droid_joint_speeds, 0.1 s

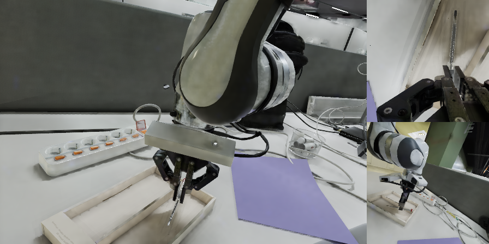R joints 8 20 4 -148 -8 169 59, 418 98 42, 0 -1 -100, 65 76 -1, 11. Camera 79 328 360, 80 -48 -36, -45 -88 18

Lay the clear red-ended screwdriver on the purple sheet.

[-0.02, -0.19, 0.04, -0.03, 0.09, -0.16, -0.06, 1.00]
